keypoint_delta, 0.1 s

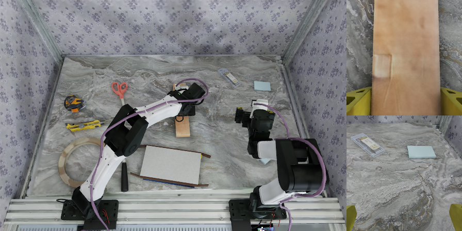R 336 887 522, 20 43 88, 98 -8 -19, 93. L 36 951 571, -1 87 49, 100 -1 5, 59. Camera 971, 0 87 49, 100 0 0

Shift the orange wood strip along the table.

R500500500 L501505502454498506535496508
